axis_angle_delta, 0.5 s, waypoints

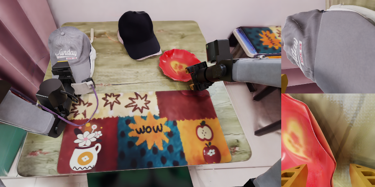R 444 -248 31, 50 17 -85, -79 -29 -53, 47. L 453 250 69, 98 7 -20, -20 -2 -98, 93. Camera 57 2 556, 52 -5 -85, -5 -100 2

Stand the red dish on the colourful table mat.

right position: 0.0 0.1 0.1; rotation: 0.52 -0.63 0.58 0.4; gripper: 0.0
left position: -0.8 0.7 1.0; rotation: 0.17 -0.93 0.32 6.6; gripper: 1.2
